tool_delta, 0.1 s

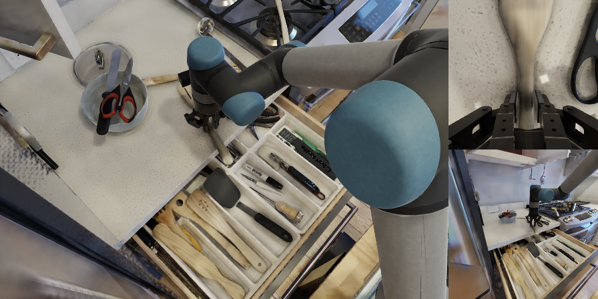R -39 842 498, 0 100 0, 90 0 43, 19. Camera 865, 0 89 45, 100 0 0

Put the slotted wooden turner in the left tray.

R498500487500500500481
